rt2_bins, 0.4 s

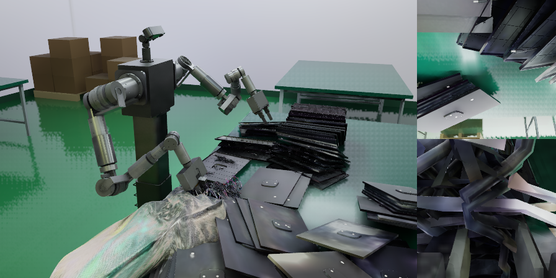R 420 -300 98, 43 9 -90, -12 -98 -16, 15. L 597 222 319, 54 -5 -84, 11 99 1, 80. Camera 944 -1677 905, -32 88 -34, 94 34 0

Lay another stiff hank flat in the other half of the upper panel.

0 123 128 142 128 128 128 229 132 128 136 128 128 129 2
